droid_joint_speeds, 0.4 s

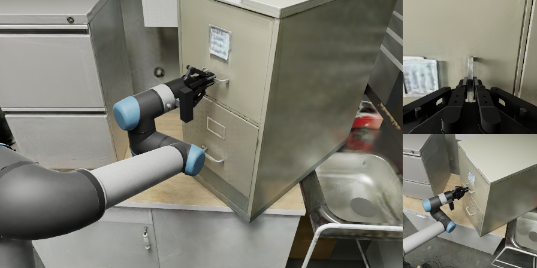R joints -209 -77 100 -204 -107 90, 636 -280 534, 69 -72 0, 0 0 -100, 9. Camera -208 -288 976, 79 3 -61, 4 -100 0

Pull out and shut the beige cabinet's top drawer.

[0.03, -0.09, 0.12, -0.02, -0.03, 0.00, 1.00]
